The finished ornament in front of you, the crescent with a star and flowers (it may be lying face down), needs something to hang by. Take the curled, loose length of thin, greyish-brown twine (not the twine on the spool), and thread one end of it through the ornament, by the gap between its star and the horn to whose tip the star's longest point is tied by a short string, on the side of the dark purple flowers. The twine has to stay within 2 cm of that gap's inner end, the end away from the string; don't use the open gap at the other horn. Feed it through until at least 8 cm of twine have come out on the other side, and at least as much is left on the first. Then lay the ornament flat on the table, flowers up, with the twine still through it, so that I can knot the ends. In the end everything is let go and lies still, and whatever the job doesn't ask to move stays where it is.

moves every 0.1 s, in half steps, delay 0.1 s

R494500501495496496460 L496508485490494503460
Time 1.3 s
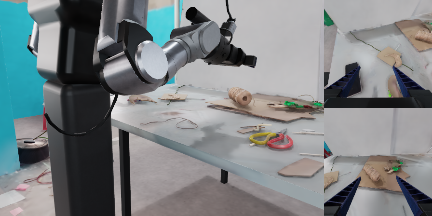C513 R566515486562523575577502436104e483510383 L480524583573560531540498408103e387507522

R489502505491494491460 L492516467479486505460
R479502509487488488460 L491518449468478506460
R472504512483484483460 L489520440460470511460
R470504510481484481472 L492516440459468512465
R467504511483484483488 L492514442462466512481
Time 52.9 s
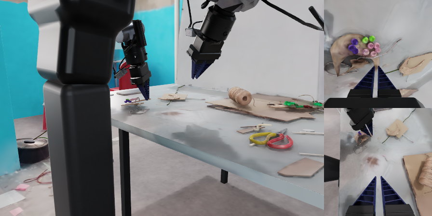C513 R526527485468581549584500554015e545459387 L483556532517597517534478592012e416475559

L499508502508496506490
L499504502505498504490
L498502503505498504490
hold
hold
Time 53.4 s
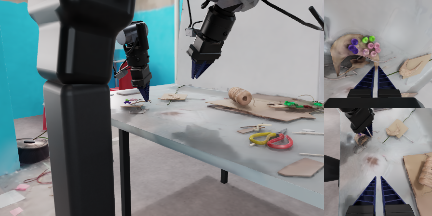C513 R526527485468581549584500554015e545459387 L483557532512597523532474591012e421477557

hold
hold
hold
hold
hold
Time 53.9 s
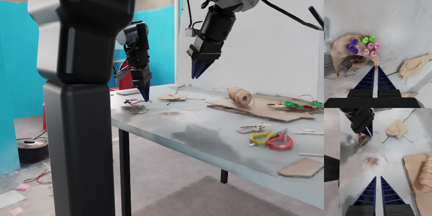C513 R526527485468581549584500554015e545459387 L483557533512597523532474591012e421477557

hold
hold
hold
hold
hold
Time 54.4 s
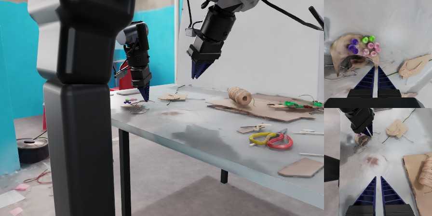C513 R526527485468581549584500554015e545459387 L483557533512597523532474591012e421477557

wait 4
L500500500500500500514
L500500500500500500512
L500502500500500500510
hold
hold
hold
L500486500
L499470502
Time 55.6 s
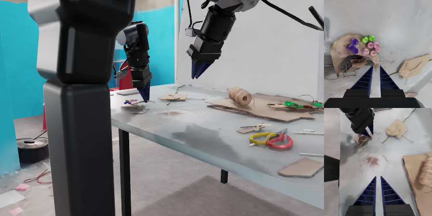C513 R526527485468581549584500554015e545459387 L482557533511597523532474591023e421477557

L503446510
L503432512
L505432514
L505440514
L503466510e499466512
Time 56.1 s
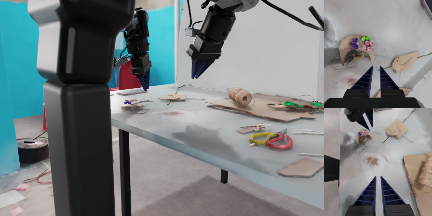C513 R526527485468581549584500554015e545459387 L482544535511597523532474591023e421470560

L502488504e501480506
hold
hold
hold
hold
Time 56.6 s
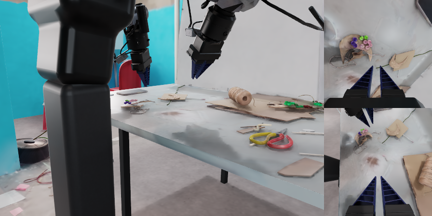C513 R526527485468581549584500554015e545459387 L482541536512596524532474591023e421467561

hold
hold
hold
hold
hold
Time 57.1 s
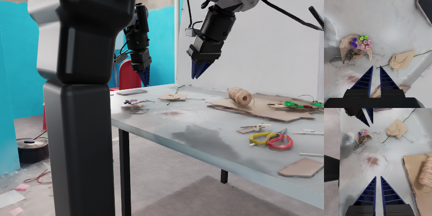C513 R526527485468581549584500554015e545459387 L482541536512597523532474591023e421467561

hold
hold
hold
hold
hold
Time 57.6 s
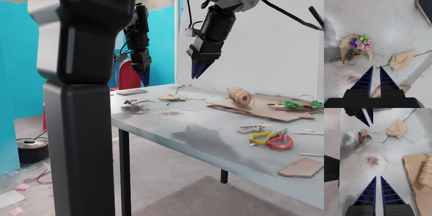C513 R526527485468581549584500554015e545459387 L482541536512597523532474591023e421467561

done
